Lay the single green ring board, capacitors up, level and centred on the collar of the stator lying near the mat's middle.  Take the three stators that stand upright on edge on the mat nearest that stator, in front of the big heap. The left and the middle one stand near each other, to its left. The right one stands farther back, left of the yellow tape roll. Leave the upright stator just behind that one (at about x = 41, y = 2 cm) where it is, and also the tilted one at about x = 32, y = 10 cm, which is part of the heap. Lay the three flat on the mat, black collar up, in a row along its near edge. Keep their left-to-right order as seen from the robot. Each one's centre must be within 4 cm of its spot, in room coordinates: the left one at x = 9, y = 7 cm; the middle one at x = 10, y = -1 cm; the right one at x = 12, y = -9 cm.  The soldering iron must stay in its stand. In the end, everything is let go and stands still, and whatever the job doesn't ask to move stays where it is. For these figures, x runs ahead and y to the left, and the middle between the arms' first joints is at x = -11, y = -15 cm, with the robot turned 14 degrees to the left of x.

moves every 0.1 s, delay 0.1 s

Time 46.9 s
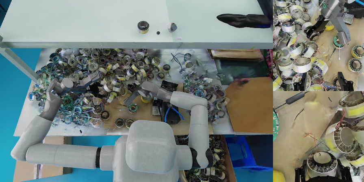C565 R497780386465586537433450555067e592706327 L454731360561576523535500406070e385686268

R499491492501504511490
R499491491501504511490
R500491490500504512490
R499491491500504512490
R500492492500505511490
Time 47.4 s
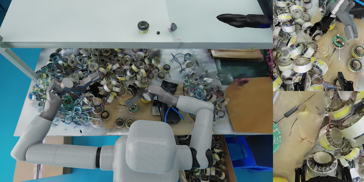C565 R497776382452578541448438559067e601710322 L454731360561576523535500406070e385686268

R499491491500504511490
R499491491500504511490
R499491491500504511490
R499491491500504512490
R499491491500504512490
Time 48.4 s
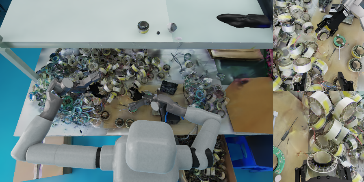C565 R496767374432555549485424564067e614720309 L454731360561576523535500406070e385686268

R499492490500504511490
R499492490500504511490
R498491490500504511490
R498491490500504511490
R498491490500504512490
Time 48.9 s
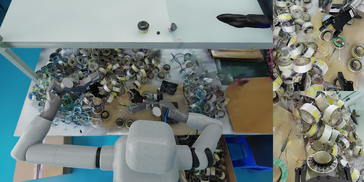C565 R495763369427541555505423564067e617725302 L454731360561576523535500406070e385686268

R499492491500504512490
R499492491500504511490
R499491491500504511490
R499491490500504511490
R499492490500504511490
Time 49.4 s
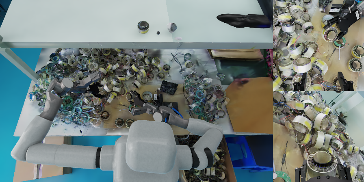C565 R494759365424525560525426563067e618729295 L454731360561576523535500406070e385686268

R499495494500502507490
R499498498
R500497501
R500497501
R500497501
R500497501
R500498500
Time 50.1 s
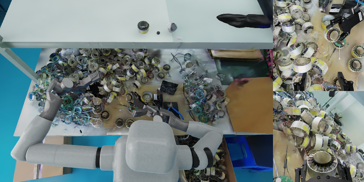C565 R494758363424520562532429562067e618731292 L454731360561576523535500406070e385686268

hold
hold
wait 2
R500502495499500502490e501501497
R500508480496500508490e503504488
R502516461491500515490e507507476
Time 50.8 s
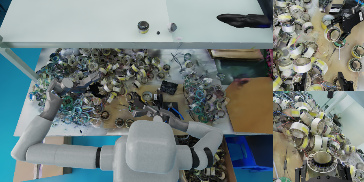C565 R494757362423517562535430563067e619732290 L454731360561576523535500406070e385686268

R508524446485502520490e509508466
R517526440481506524490e511506459
R525527438478510526490e511503456
R532527441476513524490e511500458
R535527448477514520490e510496462
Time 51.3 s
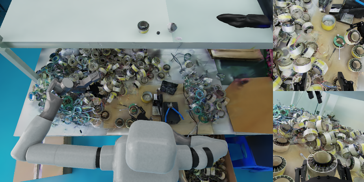C565 R503765337427504568564471571067e624734275 L454731360561576523535500406070e385686268

R531523459481513515490e508495471
R520517473487508508490e505496482
R507508487494503503490e502498492
R502502496
hold
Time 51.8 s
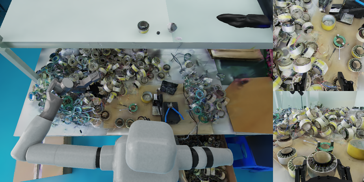C565 R514772324437508578578499563067e627733264 L454731360561576523535500406070e385686268

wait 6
R499505499
R499509500
R499512500
R499512500
R499512500
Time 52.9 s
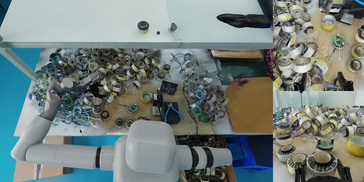C565 R514776324438508578578500563067e626734264 L454731360561576523535500406070e385686268

R499512500
R499512499
R499512499
R499512500
R499511500
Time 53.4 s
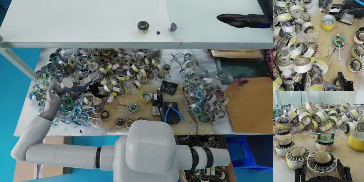C565 R514782324437508578578500563067e624736264 L454731360561576523535500406070e385686268

R499509500
R499507500
R499504500501499500505
R499503500
R499502500
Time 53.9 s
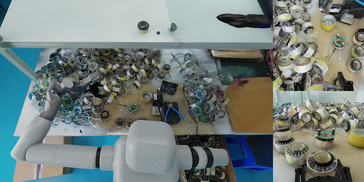C565 R514784324437508577578499563067e623737264 L454731360561576523535500406070e385686268

hold
R499501500500500499514
hold
hold
hold
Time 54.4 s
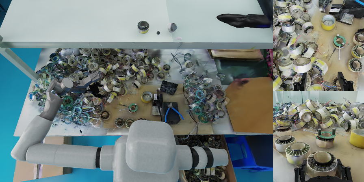C565 R514785323437508577577499563069e622737264 L454731360561576523535500406070e385686268

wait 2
R500497501
R500494500
R501491500
R501490500
R501489501
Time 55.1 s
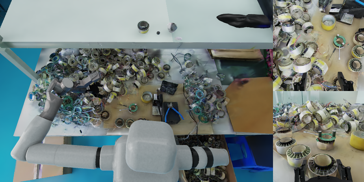C565 R514782323437508577577499563069e623736264 L454731360561576523535500406070e385686268

R501488501
R502488501
R502488501
R501488501
R501488501
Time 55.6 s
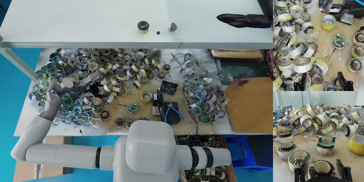C565 R514776323437508577577499564069e625734264 L454731360561576523535500406070e385686268

R502488501
R502489502
R501489502
R501488501
R501493501
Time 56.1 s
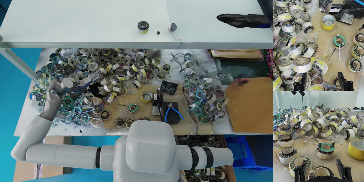C565 R514770323437508577577499564069e627732264 L454731360561576523535500406070e385686268

R502498501
hold
hold
hold
hold
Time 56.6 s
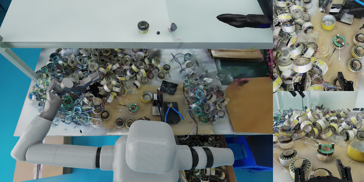C565 R514770323437508577577499564069e628732264 L454731360561576523535500406070e385686268

hold
hold
hold
hold
hold
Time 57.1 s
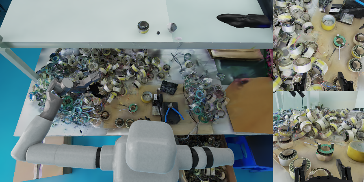C565 R514770324437508577577499563069e628732264 L454731360561576523535500406070e385686268

hold
hold
hold
hold
hold
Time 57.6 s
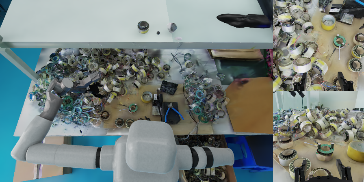C565 R514770324437508577577499563069e628732264 L454731360561576523535500406070e385686268

done
